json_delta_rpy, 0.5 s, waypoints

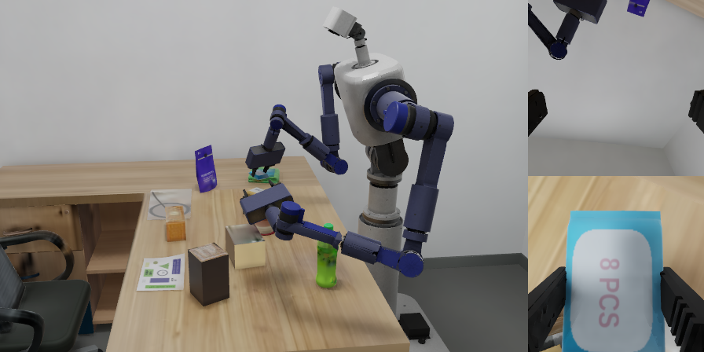R 344 -374 141, 20 -46 -87, -91 -40 1, 48. L 400 142 274, 16 -98 10, 94 12 -31, 81. Camera 562 1773 913, -10 -93 -34, -99 11 0

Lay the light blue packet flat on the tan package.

{"right": {"position": {"x": 1.9, "y": 9.0, "z": 5.8}, "rotation": {"roll": 0.2, "pitch": -0.2, "yaw": 0.0}, "grip": 0.53}, "left": {"position": {"x": 0.0, "y": 0.1, "z": -0.1}, "grip": 1.00}}
